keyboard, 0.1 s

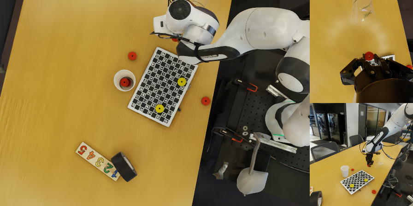R 86 1387 379, 3 100 2, 76 -1 -66, 36. Camera 1473, 0 100 7, 100 0 0

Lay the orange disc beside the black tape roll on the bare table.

> d4 f3 w11 x11
